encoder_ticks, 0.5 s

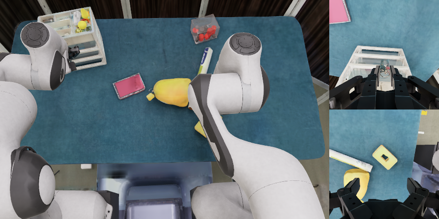R joints 1 -41 1 -154 0 113 44, 329 -241 296, 0 -1 -100, -100 -4 1, 85. L joints -3 -8 7 -143 11 153 116, 533 294 238, 33 9 -94, -26 97 0, 18. Camera -4 -40 1169, 32 -2 -95, -5 -100 1
2058,1587,2059,297,2050,3335,2549,85,2015,1954,2133,425,2170,3794,3362,18

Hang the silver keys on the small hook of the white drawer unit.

2058,1587,2059,297,2050,3335,2549,85,2005,2020,2149,488,2118,3804,3446,0
